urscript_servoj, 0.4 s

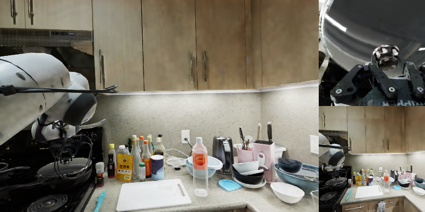R joints 12 58 41 -74 -45 142 13, 628 555 188, 26 30 -92, -77 64 0, 48. Camera 16 -291 493, 92 38 -1, 38 -92 -3
servoj([0.2118, 1.0129, 0.7185, -1.2923, -0.7883, 2.4807, 0.2227])
rq_move(118)

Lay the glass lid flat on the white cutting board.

servoj([0.1208, 0.9132, 0.7501, -1.4093, -0.7684, 2.4944, 0.2408])
rq_move(235)
